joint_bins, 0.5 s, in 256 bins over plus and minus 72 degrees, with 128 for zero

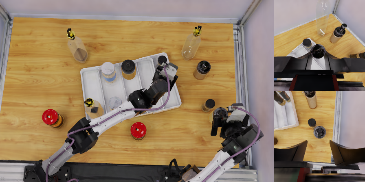R joints -49 62 49 -42 -39 -40, 231 -443 162, 76 5 -65, 6 -100 -1, 86. L joints -55 142 124 -5 -24 -9, 440 -216 141, 81 -46 -36, -50 -87 0, 40. Camera 17 -92 1465, 25 1 -97, 3 -100 0

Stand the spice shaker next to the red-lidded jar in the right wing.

136 138 113 160 136 138 243 128 130 113 145 128 128 76
